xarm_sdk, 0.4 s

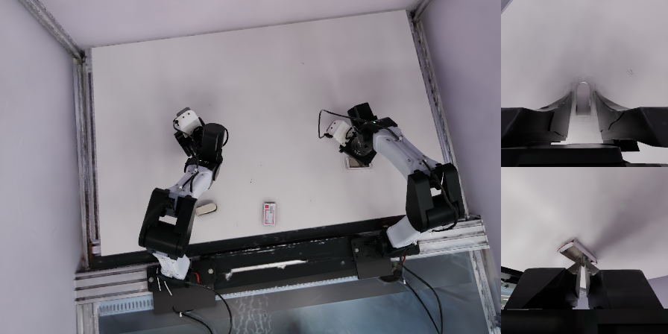R 269 -288 21, 0 0 -100, 74 -68 0, 7. L 422 234 32, 74 42 -52, 48 -88 -2, 41. Camera 61 96 1163, 20 -3 -98, -14 -99 0
right.set_servo_cartesian([269.4, -288.0, 20.6, 180.0, 0.0, 47.4])
right.set_gripper_position(59)
left.set_servo_cartesian([421.5, 234.0, 31.7, -177.9, -58.6, 26.7])
left.set_gripper_position(374)

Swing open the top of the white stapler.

right.set_servo_cartesian([268.5, -287.9, 16.6, 180.4, 0.3, 47.1])
right.set_gripper_position(52)
left.set_servo_cartesian([423.7, 233.3, 38.0, -179.0, -59.2, 27.6])
